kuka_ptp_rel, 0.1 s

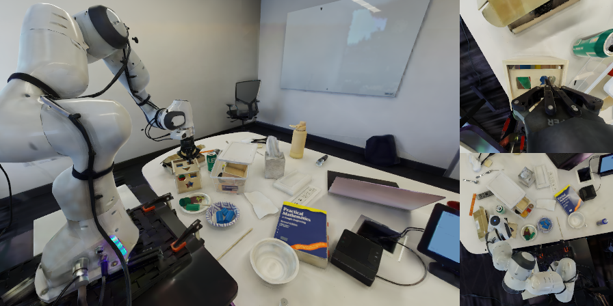R joints 67 44 -29 -118 39 149 122, 462 325 131, -1 -2 -100, 92 -40 0, 0. Camera 0 -485 631, 62 65 -44, 72 -70 -2

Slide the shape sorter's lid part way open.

PTP_REL {A1 -0.19, A2 -0.76, A3 0.05, A4 -1.56, A5 0.50, A6 0.81, A7 -1.07}
